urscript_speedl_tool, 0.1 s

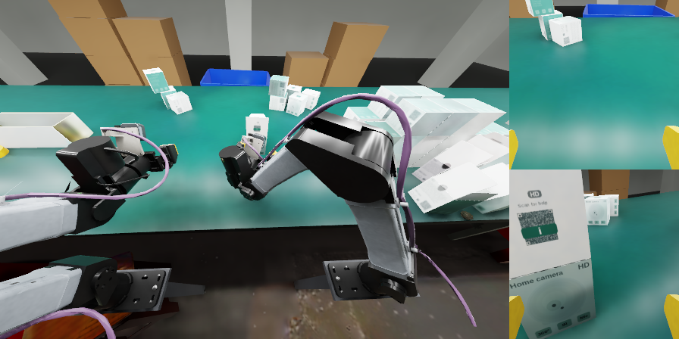R 30 363 417, 43 5 90, 90 5 -43, 92. L -312 307 345, -7 23 97, 100 -1 8, 92. Camera 466, 2 76 65, 100 -2 0

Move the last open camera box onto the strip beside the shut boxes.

speedl(in_tool([-0.028, -0.053, -0.006, 0.11, -0.03, -0.02]), a=5) # right
rq_move(0) # right
speedl(in_tool([-0.003, 0.003, 0.001, 0.00, 0.00, 0.00]), a=5) # left
rq_move(0) # left
